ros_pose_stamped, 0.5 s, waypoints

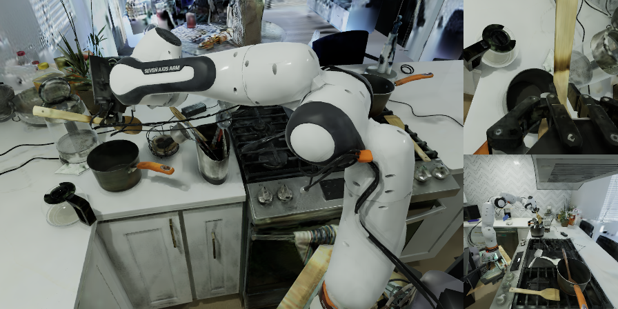R 758 134 278, 57 37 -74, 79 -48 38, 23. Camera 0 452 769, 49 -58 -65, -77 -64 0
pose: {position: {x: 0.7582, y: 0.1344, z: 0.2780}, orientation: {x: 0.778, y: 0.512, z: 0.364, w: 0.003}}
gripper: {position: 0.0233}

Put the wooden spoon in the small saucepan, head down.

pose: {position: {x: 0.8285, y: 0.1637, z: 0.1728}, orientation: {x: 0.862, y: 0.351, z: 0.360, w: -0.058}}
gripper: {position: 0.0000}
